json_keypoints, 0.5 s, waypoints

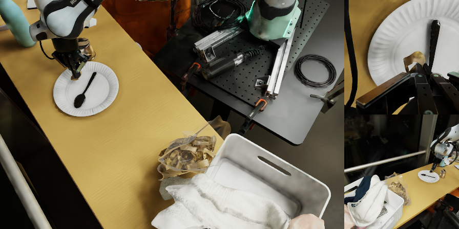R 577 -406 58, 18 18 -97, -32 94 12, 5. Camera 851 221 919, -36 -28 -89, -61 79 0
{"arm": {"points": [555.1, -428.0, 173.7, 580.7, -418.2, 56.2, 572.8, -394.7, 59.1]}}

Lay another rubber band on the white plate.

{"arm": {"points": [562.9, -431.8, 155.9, 590.9, -415.2, 39.9, 583.9, -396.5, 42.7]}}
